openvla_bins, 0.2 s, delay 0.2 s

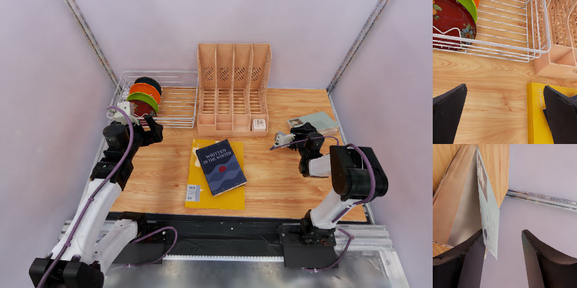R 391 -66 924, 2 -65 76, -1 -76 -65, 42. L -246 -58 757, 9 -66 74, 97 -12 -21, 84. Camera 855, -1 -51 -86

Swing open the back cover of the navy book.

127 103 127 139 128 126 208 128 128 128 128 128 128 255
